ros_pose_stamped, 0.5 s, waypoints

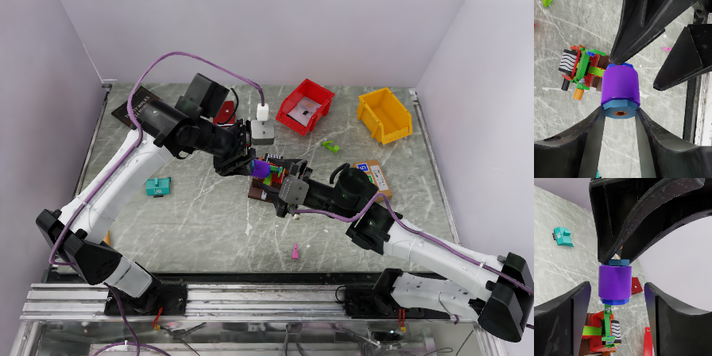R 211 5 296, 38 92 2, 67 -29 69, 58. L 234 50 294, 11 -73 -67, -99 -7 -9, 32. Camera -200 28 953, 52 -3 -85, 0 -100 3
right_pose: {position: {x: 0.2106, y: 0.0047, z: 0.2955}, orientation: {x: -0.397, y: -0.577, z: -0.698, w: 0.150}}
right_gripper: {position: 0.0578}
left_pose: {position: {x: 0.2342, y: 0.0496, z: 0.2943}, orientation: {x: 0.656, y: -0.637, z: 0.322, w: 0.244}}
left_gripper: {position: 0.0323}

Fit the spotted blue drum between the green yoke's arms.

left_pose: {position: {x: 0.2245, y: 0.0508, z: 0.3066}, orientation: {x: 0.648, y: -0.633, z: 0.334, w: 0.260}}
left_gripper: {position: 0.0000}
